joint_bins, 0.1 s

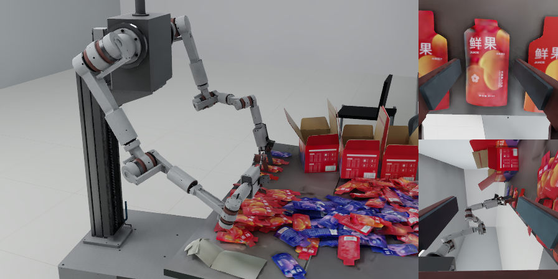R joints 123 -83 -61 -41 76 105 -18, 593 -210 182, 18 98 2, 2 1 -100, 78. L joints -106 -83 143 -96 -5 89 -46, 570 183 15, 27 -4 -96, -14 -99 0, 72. Torso joints 614. Base. Camera 777 -1811 868, -22 91 -34, 97 24 0

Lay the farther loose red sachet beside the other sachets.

128 128 128 128 128 128 128 255 128 128 128 125 128 131 128 235 128 128 128 128
